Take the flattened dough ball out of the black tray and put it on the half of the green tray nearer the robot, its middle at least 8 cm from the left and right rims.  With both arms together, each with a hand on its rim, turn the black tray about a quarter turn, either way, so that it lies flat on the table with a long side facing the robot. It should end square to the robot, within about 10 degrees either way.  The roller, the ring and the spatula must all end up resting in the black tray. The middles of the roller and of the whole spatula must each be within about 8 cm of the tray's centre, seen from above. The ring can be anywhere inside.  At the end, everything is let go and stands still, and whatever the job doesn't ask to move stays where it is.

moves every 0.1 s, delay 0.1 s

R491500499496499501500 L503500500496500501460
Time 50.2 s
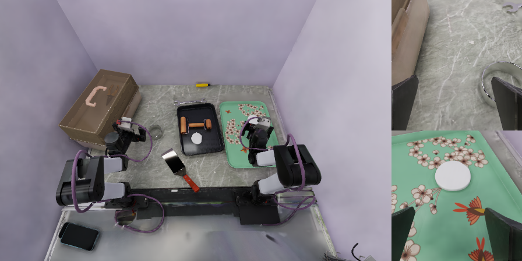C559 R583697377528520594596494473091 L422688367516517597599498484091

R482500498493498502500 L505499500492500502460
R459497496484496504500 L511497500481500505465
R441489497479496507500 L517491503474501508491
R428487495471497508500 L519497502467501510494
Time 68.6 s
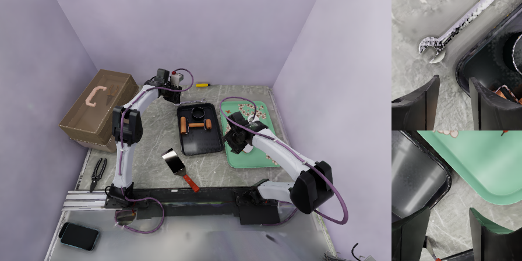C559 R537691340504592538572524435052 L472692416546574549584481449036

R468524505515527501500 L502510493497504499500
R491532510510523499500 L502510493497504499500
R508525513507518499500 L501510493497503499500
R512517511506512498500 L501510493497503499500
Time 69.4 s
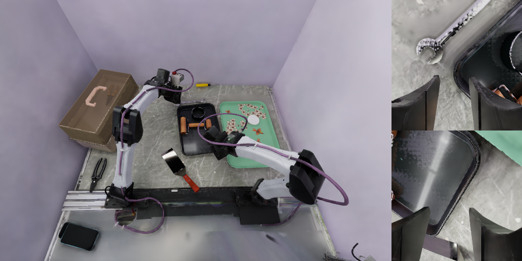C559 R523696341510586550555537425052 L473691416547574548583481448036

R512513502501504495500 L501510493497503499500
R511513502501504495500 L500509494497502500500
R512513502501504495500 L500506497
R512513502500503495500 L499504498
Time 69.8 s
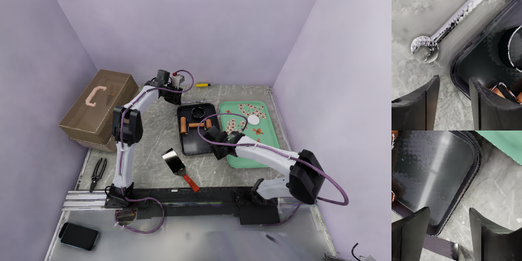C559 R523696341510586550554538425052 L473693415548575546582480446036

R512513501500503495500 L499504498
R512513501500503495500 L499504498
R511513501500503495500 L499504498
R512513501500503495500 L499504498
R512513501500503495500 L499504498
R511513501500503495500 L499504499
R511513501500503495500 L499504499
R511513501500503495500 L499503499
R512513501500503495500 L499501499
R511513501500503495500
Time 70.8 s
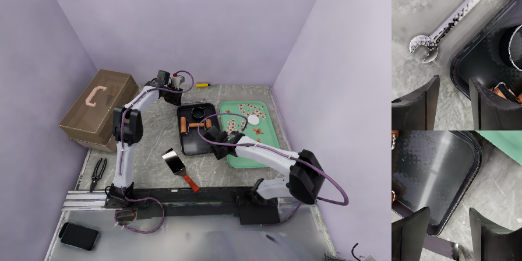C559 R523696341510586550554538425052 L473694414549575545582479446036

R510512500500503495500
R509510501501503496500
R509509501501502496500
R510509501500502496500
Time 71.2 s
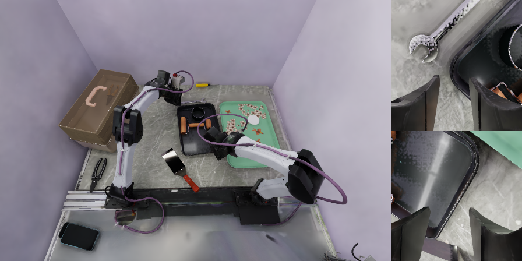C559 R523697341511586550554537425052 L473694414548575545582479446036

R509509501500502496500
R509509501500502496500
R508508500500502496500
R508509500500502496500
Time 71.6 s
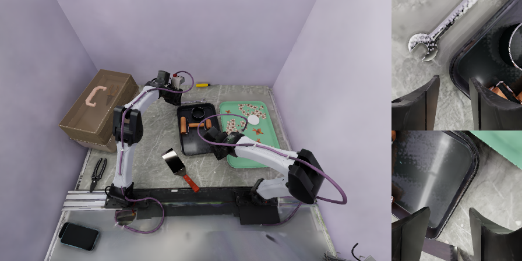C559 R523697341511586550554537425052 L473694414548576544582479446036

R512517504497503493500 L501507501499500500500
R515525507494504489500 L501517501497500501500
R515533508491505486500 L502527501495501501500
R512534507490504485500 L502533501494501502500
R507525507494503490500 L502528501495501501500
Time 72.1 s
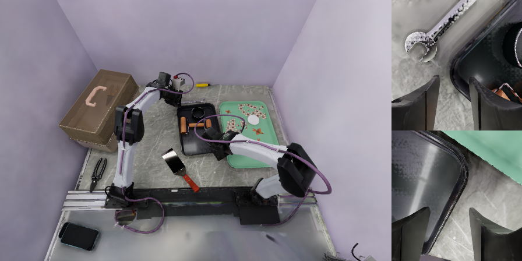C559 R526704342520588544555527421052 L473700414548577541582478447036

R506519506498502494500 L502520500
R507514504500502496500 L502511501
R506514504501502497500 L502507503
R508514503500501496460 L502506503502500499464
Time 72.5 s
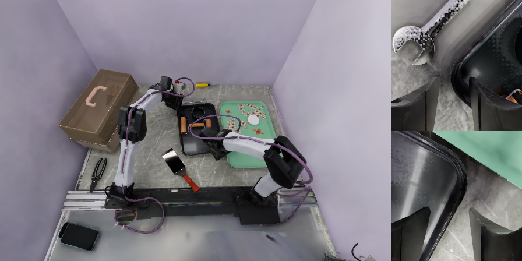C559 R526709343524588540555521419052 L473707413547580537582476448036

R509512501500501496460 L502506502502500500464
R511510500500501496460 L501507500501500500477
R509507501501501497484 L501508499500500501490
R508507502501501497484 L501508499500500501490
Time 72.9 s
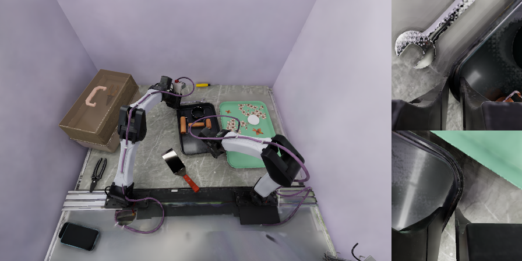C559 R526711343525589539555520419016 L474706414548579539582476447011

R509507501501501497484 L501508499500500501490
R509490501501501497490 L501486499
R508473502501501497490 L501465499
R510461504501498497490 L496452496500497501490
R511451508502495497490 L493440495502495499490
R516458516502486498490 L482445488503487499490
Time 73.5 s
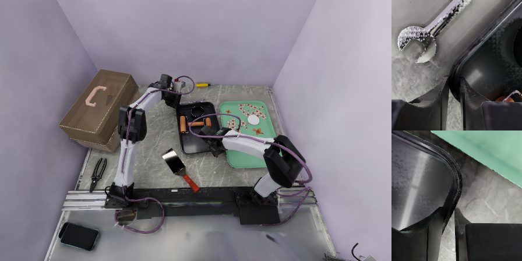C559 R527707343526589538554519418015 L473704413546581536583476450011

R519468523502478498490 L471448482506481499490
R520478537503467499490 L459451473508472500490
R518483547504459500487 L455454471511466499490
R513488558505453500488 L457457471513462499490
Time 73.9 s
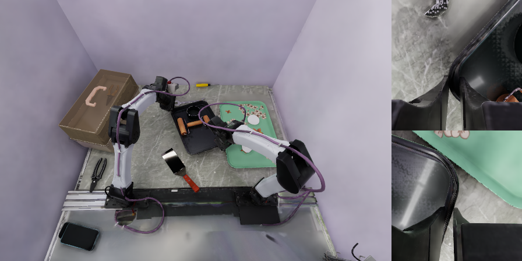C559 R534699350518590539568517429012 L461700401533585540594476474012

R509489563506450499488 L460461470514460499490
R502489568506448499490 L466464470515460500490
R497490573506446499490 L469467470515459502490
R490490575507446499490 L476468469515458503490
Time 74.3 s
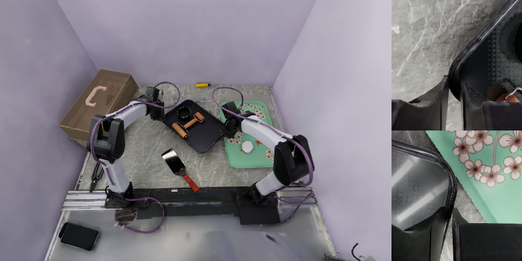C559 R538698364502591542587519455011 L452698386515586549597478508012

R487490575507445500490 L481470468514458504490
R479489574507445501490 L488472467513458504490
R474489570506445501490 L492476464512458505490
R472500558505449501490 L496488465510461505490
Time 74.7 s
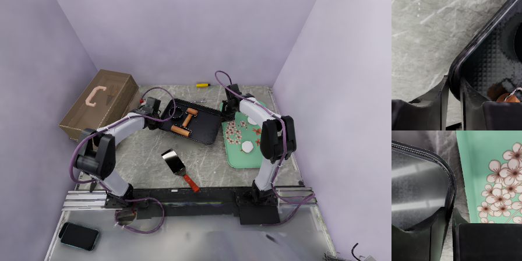C559 R535698388483590541598521494011 L448695373491584554586479546012

R471512546503453500490 L498500466508465505490
R476526527502462500490 L497513475506474505490
R480534516502469500490 L495521483506480505490
R487533504503477500490 L492522494506487505490
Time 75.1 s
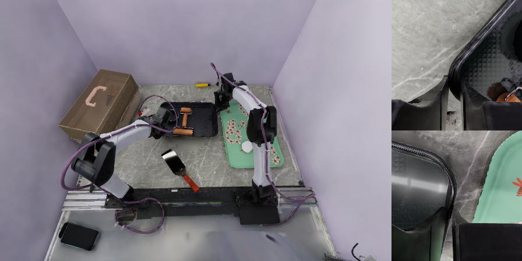C559 R529703404469589533594523525011 L451699362474583550569480570012

R491527503505481500490 L491519503507491505490
R491513504507483501523 L488506511509493506523
R493507502506485501523 L487497512509495506523
R494505499503487501520 L487493510508496507521
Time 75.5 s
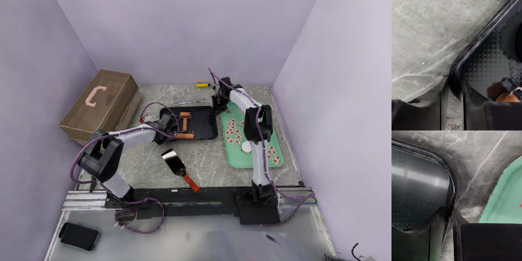C559 R528710405467589531591522535022 L452706360472583548564480574022

R493505499502492502500 L488494506506497506500
R493505498501495502500 L488496503504497506500
R493505498500496502500 L488497502503497506500
R493505498500496502500 L487497501503497506500
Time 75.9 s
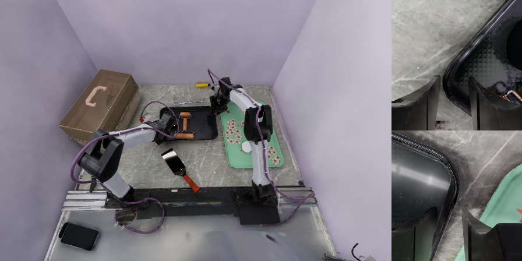C559 R528710405466589531589520540033 L452706362471582550564477574034

R496492498500497502500 L486484499503497506500
R498479498500497502500 L484470497503497506500
R510457491505505500500 L492452482496500503500
R521436486512512498500 L501434471491503500500
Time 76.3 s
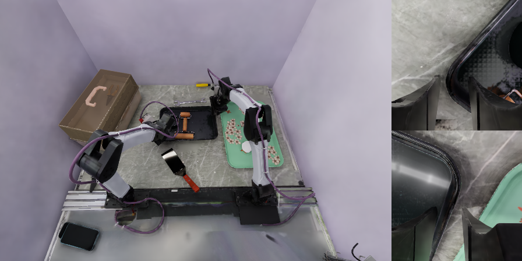C559 R528709404466589530589520541033 L451704360470582549564479574034

R539440465516518497500 L522441451486505497526
R550445454521521497500 L537462429481506497526
R558461451523523497540 L543485410476506498519
R562475454523525496540 L542494405474504498500
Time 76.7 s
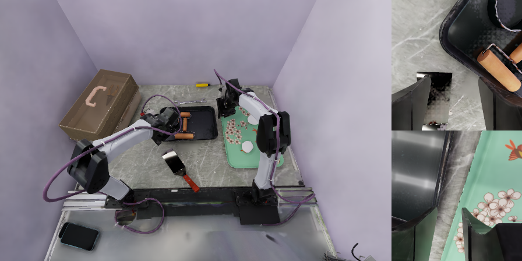C559 R539696388475588541594513531039 L462687350481588544570481569059

R562483457523525495540 L541492411476501498500
R561485456523525495519 L543490416478500497500
R561483454523524495514 L544492417478500497500
R562482453524525495505 L544493418478499498500
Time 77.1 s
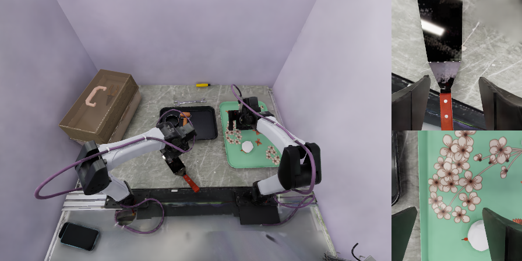C559 R558693369491581558599503511087 L481685324491596525577491563059

R553484463520521496500 L534494432481498499500
R543489471516517496500 L525495447485497500500
R525494488509511498500 L508497469491495502500
R512502496504506499500 L498496485495494503500
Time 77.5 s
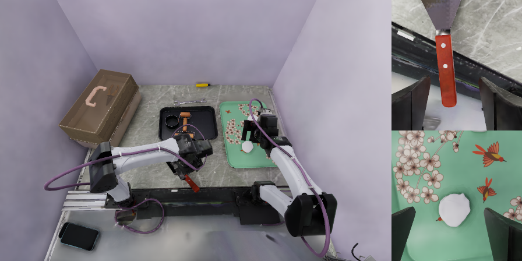C559 R574687356508568573600498491090 L495684304497600508580498560059

R505504501502503500500 L494496495498495503500
R503505502 L493496498500496504500
R503505502 L493497500501497504500
R503504503 L492497500501497504500
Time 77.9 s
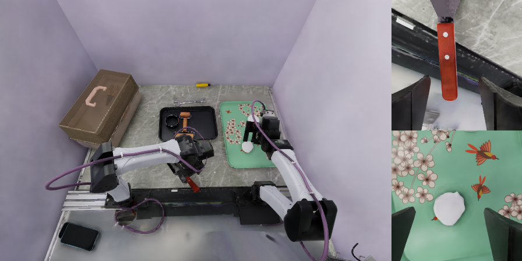C559 R575687355510567574599498489090 L496684302497600504578500562059

R503504503 L492497500501497504500
R503504503 L492497500501497504500
R503504503 L492497500501497504500
R503504503 L492497500501497504500
R503503503 L492497500501498504500
R502502503 L493498501501498504500
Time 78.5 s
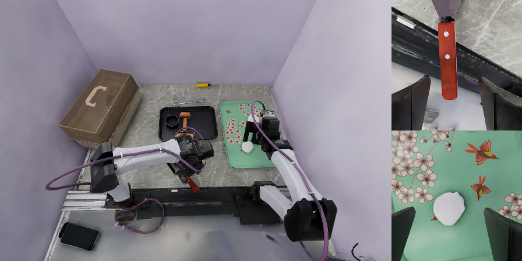C559 R576687355510567574599498489090 L496684302497600503578500563059

R501500503 L494498501501499503500
R501500503 L495498501501499503500
R501500502 L494498501502499503500
L495498501502499503500
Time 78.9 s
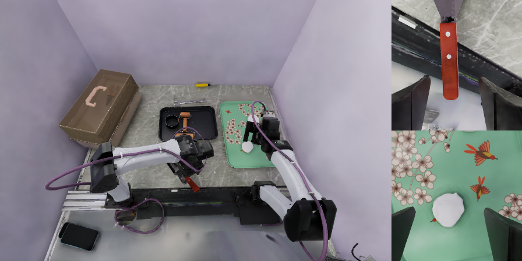C559 R576688356511566574599498488090 L495684302496600503578501563059

L495498501502499503500
L495498501502498503500
L495498501502498503500
L494498502502499503500
L494498502502499503500
L495498502501499503500
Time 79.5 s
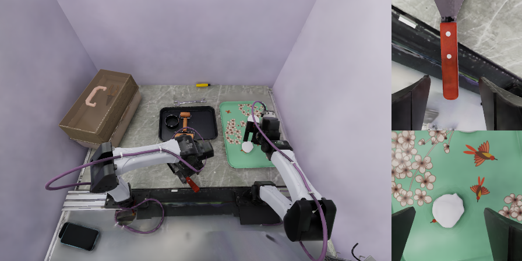C559 R576688356511566574599498487090 L495684301496600503577501563059

L495498502502499503500
L495498502502499503500
L494499501501499503500
L494499501501499503500
